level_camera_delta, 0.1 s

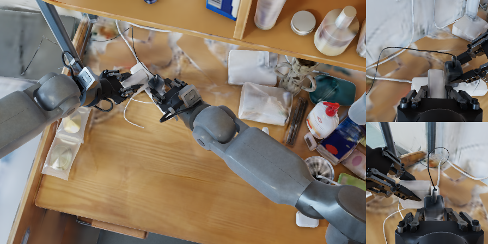R -71 1268 472, -48 66 57, 76 0 65, 38. L -124 1263 481, 57 71 42, 60 0 -80, 32. Camera 1332, 0 96 28, 100 0 0

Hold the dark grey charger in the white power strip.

R499505499499500499462 L500484500500500500468
